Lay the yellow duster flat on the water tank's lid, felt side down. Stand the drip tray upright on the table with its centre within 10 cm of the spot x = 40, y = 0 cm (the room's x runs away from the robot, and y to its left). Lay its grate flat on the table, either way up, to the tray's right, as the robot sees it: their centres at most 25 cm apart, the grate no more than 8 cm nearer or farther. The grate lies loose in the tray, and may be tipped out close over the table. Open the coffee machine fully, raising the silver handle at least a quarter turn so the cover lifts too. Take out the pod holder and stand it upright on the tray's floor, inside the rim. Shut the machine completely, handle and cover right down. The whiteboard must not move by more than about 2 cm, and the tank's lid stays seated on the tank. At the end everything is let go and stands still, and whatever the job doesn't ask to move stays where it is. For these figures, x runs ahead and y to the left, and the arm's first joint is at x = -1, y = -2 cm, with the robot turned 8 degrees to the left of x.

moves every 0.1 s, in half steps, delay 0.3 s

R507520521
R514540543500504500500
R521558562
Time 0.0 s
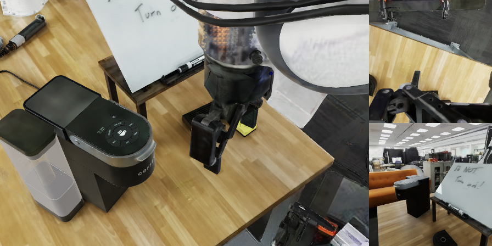C551 R515609326503600495442497418089e622543280

R519550558
R521552562502502500500
R520554566
R523560574504502501500
R519548560
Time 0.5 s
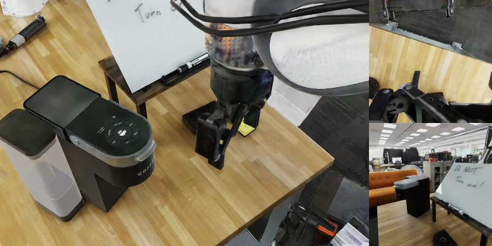C551 R517615331503600493440496420089e622543281

R521550562504502499500
R520552566
R523560574504502501500
R519548560
R521552562502502498500
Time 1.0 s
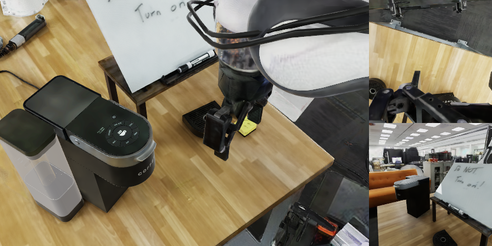C551 R521626342502600494438497422089e620541282

R522554566
R523560572504502499500
R519550560
R521552562
R522554566502502498500
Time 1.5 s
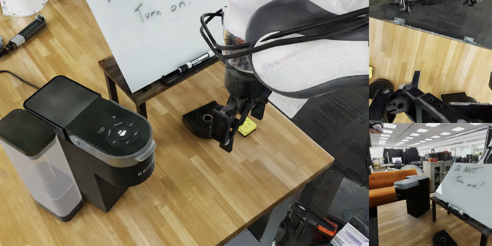C551 R524635353501600495436497423089e615539284

R525562575
R521550560
R521554562502502498500
R522556566
R525562575502502498500
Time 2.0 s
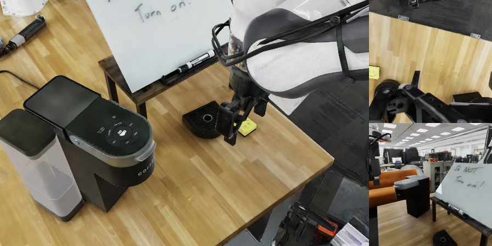C551 R528645363501600496434498425089e609537289

R523550562
R523554564502500498500
R522556568502500498500
R523560576502502498500
R521548564
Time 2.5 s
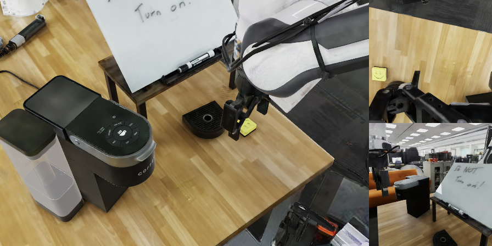C551 R532655373501600496432498427089e602535296

R520550570
R519552576502500498500
R521560584502502498500
R518548569
R515552571500502498500
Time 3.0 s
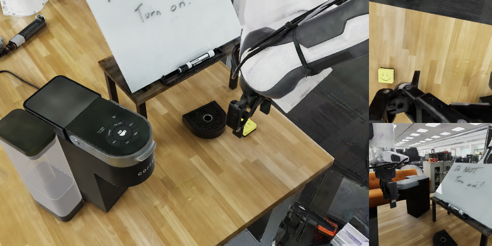C551 R535664381500600497430498429089e595534304

R513556573502502500500
R514562581502504500500
R512550567
R516554569
R515556575500502500500
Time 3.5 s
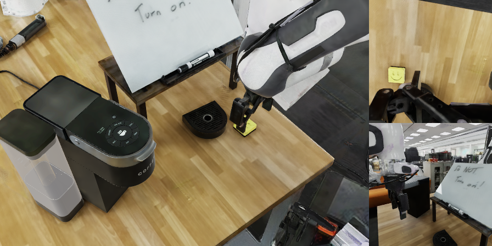C551 R539674393501600498429499430089e586535315

R518562582500504500500
R514552569
R515556573500502500500
R515560575502502500500
R516564583502504502500
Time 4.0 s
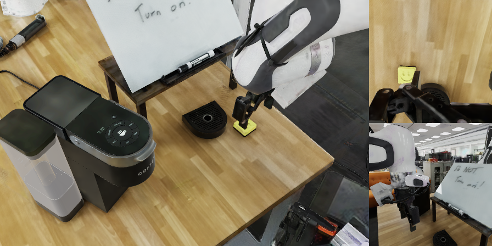C551 R543684403501600499427500432089e577539326

R512554569
R509558570
R507562572502502502500
R507566576
R504576578502504502500
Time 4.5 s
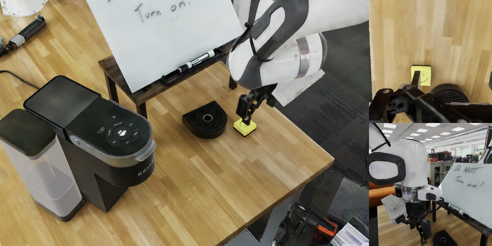C551 R548694414501600499425500434089e570545337

R502584577
R497580570
R490586565
R485586560502502502500
R483582556
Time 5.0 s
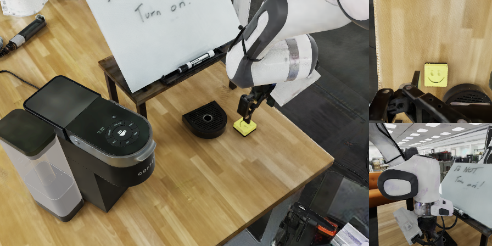C551 R550705424501600499423501436089e566554348

R485562546
R484554540
R483544534
R481540531
R482536528
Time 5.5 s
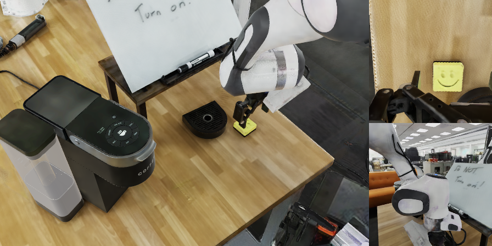C551 R550718430502600499423501437089e562564358

R484532526
R486528524
R488526524
R488524523
R488524523
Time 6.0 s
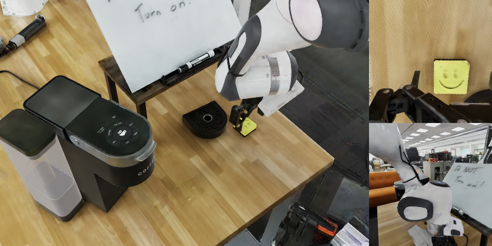C551 R548725433502600499423501436089e560570362

R489520521
R489514519
R491510517
R491506517
R492504515
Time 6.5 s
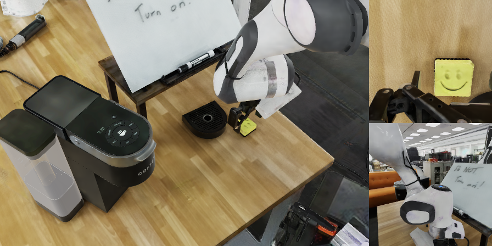C551 R547729434502600499423501436089e559573364

R494504513
R497502508
R497502504
hold
hold
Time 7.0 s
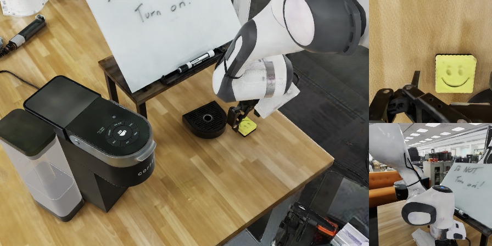C551 R546729436501600500423500437089e560575365

hold
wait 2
R501512496500500500460
R499526494500500500460
R499526494500500500460
R499520496500500500460
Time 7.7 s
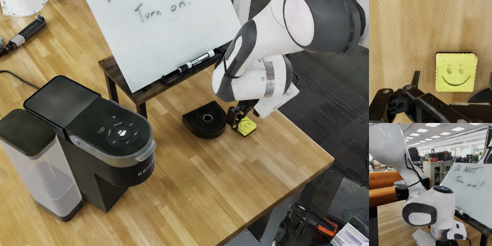C551 R546730436500600500423500437088e560575365

R500510502500500500465
R499502504500500500476
R499500504500500500482
R500500502500500500482
R500454498500500500482
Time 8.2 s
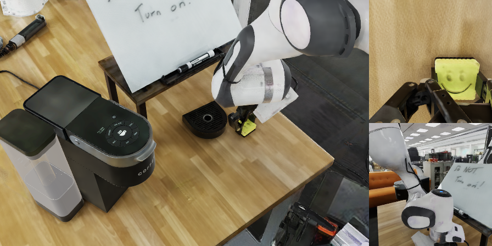C551 R546733435500600500423500436049e559577366

R500406498
R497360493498498500490
R497326481
R503358468494496497490
R501356456495494495490
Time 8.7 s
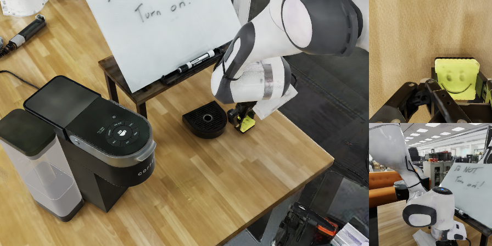C551 R545731437500600501423501437049e559576366

R502358448495494493490
R498348447495492493490
R492334446495492493490
R490328444495492493490
R490326444495494493490
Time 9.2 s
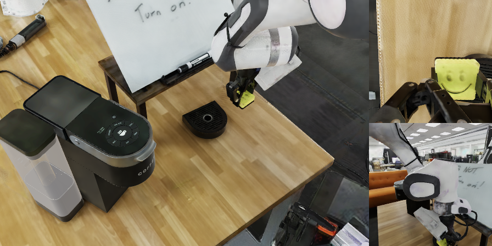C551 R541704440498600502426500433049e563560354

R492328444495494493490
R494332445497494493490
R490344444497494493490
R484354445497496493490
R468374443497496493490
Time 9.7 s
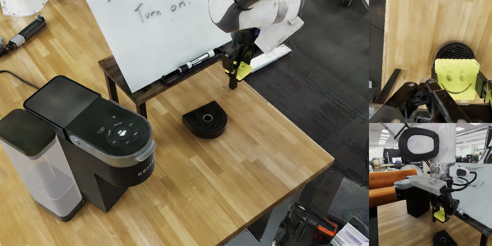C551 R536677437498600502430499428049e569547341

R456390443497496491490
R446418443497498491490
R440440442497498491490
R447458449498500490490
R447474449498500490490
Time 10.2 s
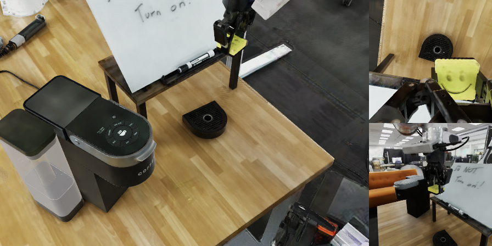C551 R526649430496600501435498424049e576540328

R445482449498502490490
R439486448500502490490
R462488460500502490490
R459492461500502490490
R455494463500504490490
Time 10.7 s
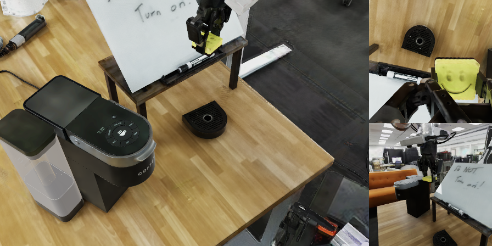C551 R511643421496600500438498421049e575539325

R442494459500504490490
R453498464500504490490
R449498464500502488490
R447500466500502488490
R439498462500502488490
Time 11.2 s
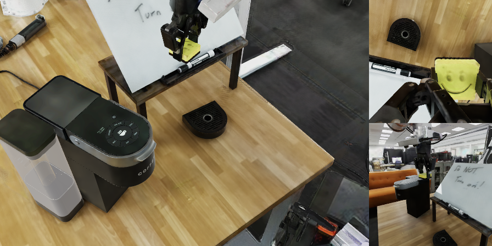C551 R499641414495600501439498420049e572539324

R452500470500504488490
R450500470500504488490
R446500469500504488490
R438498466502502490490
R452498472502502490490
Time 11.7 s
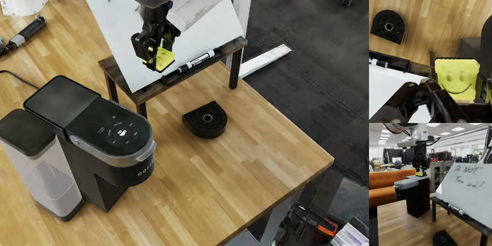C551 R485641407495600500441497419049e568540324

R448498470502504488490
R446498469502504488490
R434498466502504488490
R449498474502504488490
R447500474502502488490
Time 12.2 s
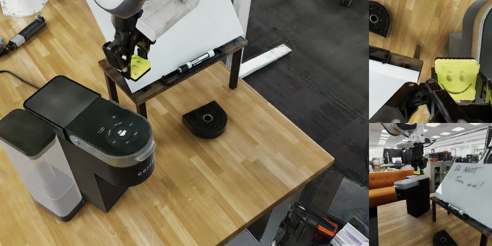C551 R472641400495600499442497418049e563542325

R443500473504502488490
R436498470504502488490
R449498474504504488490
R445498473504504488490
R441498473504504488490
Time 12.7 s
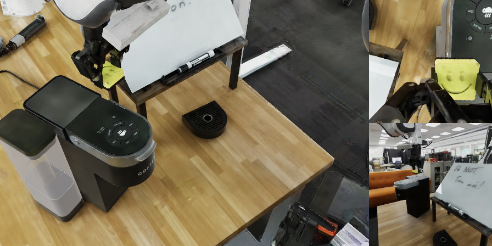C551 R459641394495600499444496417049e557546326

R434498472504504488490
R447498478504504488490
R443500477506504489490
R439500476506502489490
R430498471505502491490
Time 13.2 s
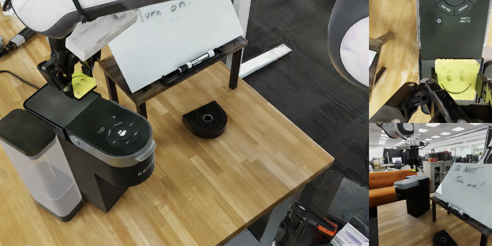C551 R446641386496600498445496417049e550550327

R445498477505504491490
R441500477506504489490
R439500476506504489490
R427500473506504489490
R429518475507504491490
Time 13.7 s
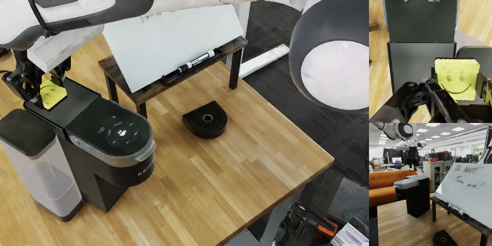C551 R434641380496600497446495416049e542555328

R437534478507504491490
R453540487507504491490
R474542498507504491490
R489538504507506491490
R499532508507506491490
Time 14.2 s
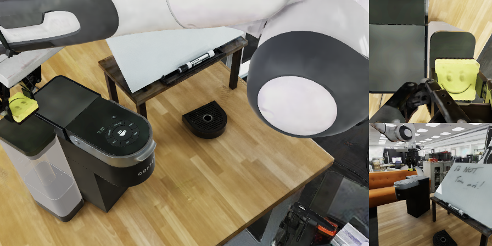C551 R420644373496600497448495415049e533565328

R501526506509506493490
R501520506509506493490
R499518506509506495490
R499516506509506495490
R499518506509506495490
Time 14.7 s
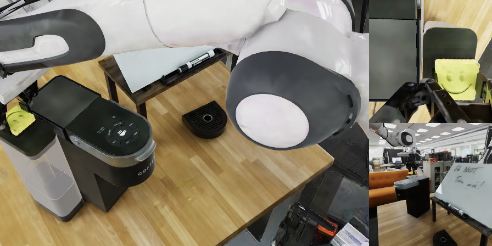C551 R417651373498600496448496415049e529570329

R499518504509506495490
R499514504511506496490
R499508504511506496490
R501504504511504496490
R501500504509504495490
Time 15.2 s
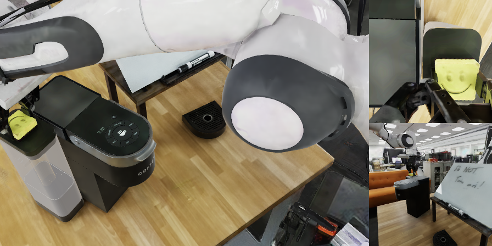C551 R417655373499600496448496415049e528572330

R501500504509504495490
R501500504509504495490
R502500502509504497490
R500500502506504499490
hold
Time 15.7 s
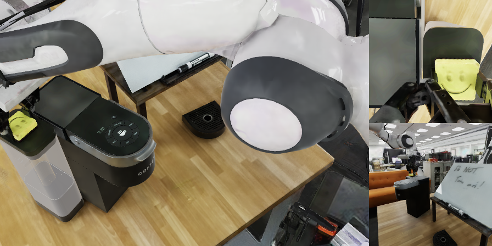C551 R417656373499600497447497415049e528572330

hold
R503500505
R504500503
hold
hold
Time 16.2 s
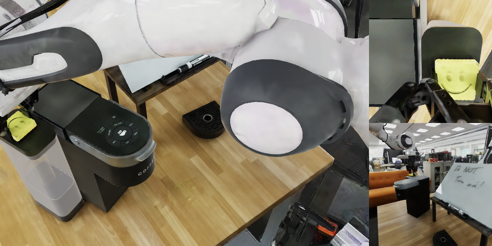C551 R417656373500600500446500416049e527572329

R503502496
R503502496
R505500497
R504500499
R504500499
R504498499
R504498499498500500520
R504498499498500500520
R504498499498500500520
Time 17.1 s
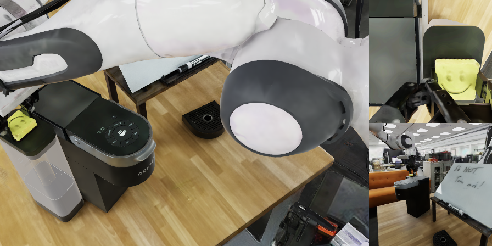C551 R416656373500600501446501416049e527572329

R502498498498500500511
R500494498
R500494498
R500494498
R500498498
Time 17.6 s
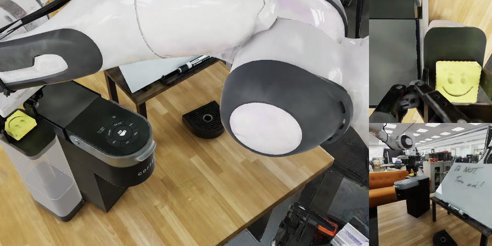C551 R417656373500600501445501416069e527572329

hold
hold
hold
hold
hold
hold
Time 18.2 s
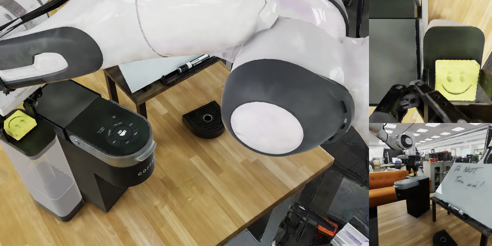C551 R417656373500600501445501416069e528572329

R508458501
R514416504
R534406515502500498500
R553410524502502498500
R555438525
R570472529505504497500
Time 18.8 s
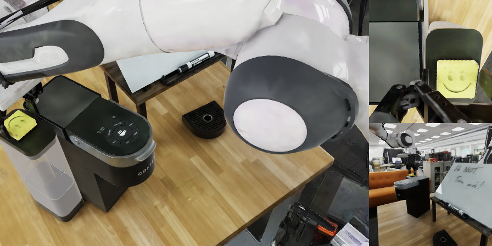C551 R418651374500600500445500417069e529570328

R582496533505504495500
R592506536505506495500
R572506529506504499500
R572504531508502501500
R576502532508502501500
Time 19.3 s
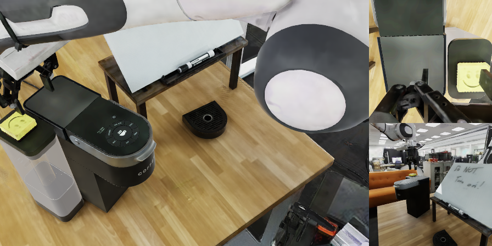C551 R429641379503600501442502418069e536562328

R585502537510504500500
R570500533510502500500
R571500535510502500500
R575500538512502500500
R582502543512502500500
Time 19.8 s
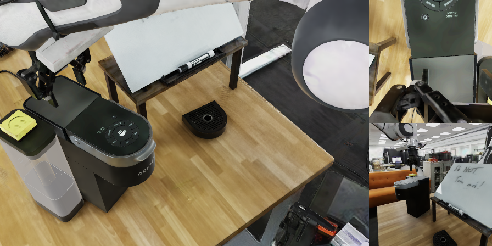C551 R443643385505600501439504421069e544554327

R569500537512500500500
R571498537512500500500
R573498538512500500500
R580500543512502500500
R567498537512500500500
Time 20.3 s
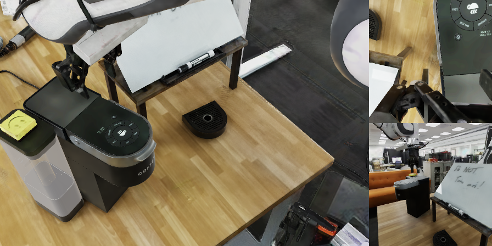C551 R458643391507600502435506424069e551548326

R569498539512500500500
R571498539512500498500
R578498544512502498500
R563498538512500500500
R565498540512500500500
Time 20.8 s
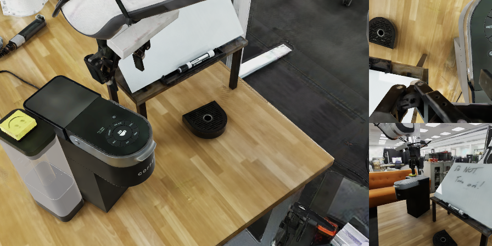C551 R472644397508600504433509426069e558544324

R568496543512500500500
R578498546514500498500
R563496540512500500500
R565496540512500500500
R569496541512500498500
